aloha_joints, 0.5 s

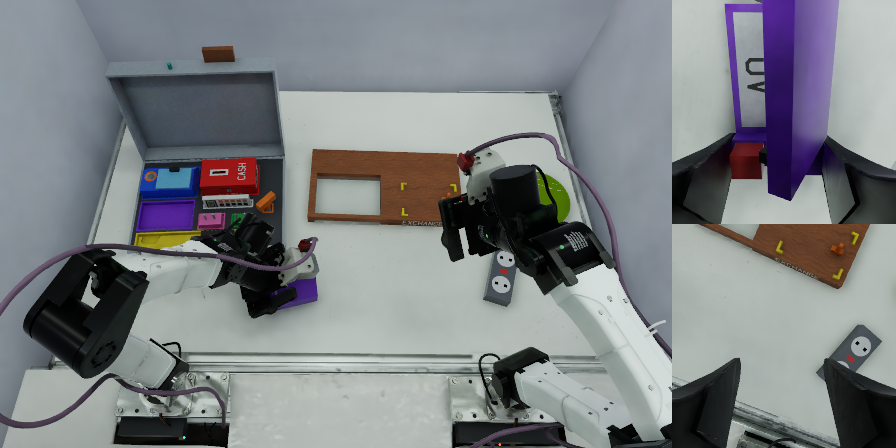R joints 23 53 57 -48 1 1, 236 -209 242, 65 26 -71, 38 -93 1, 67. L joints -32 85 33 -18 18 38, 200 144 24, 12 -44 -89, -96 -29 1, 64. Camera -166 6 976, 49 0 -87, 1 -100 0
[-0.560, 1.476, 0.579, -0.313, 0.311, 0.657, 0.73, 0.401, 0.930, 0.993, -0.842, 0.015, 0.010, 0.76]

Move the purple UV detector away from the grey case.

[-0.573, 1.517, 0.565, -0.211, 0.345, 0.657, 0.58, 0.401, 0.930, 0.993, -0.842, 0.015, 0.010, 0.77]
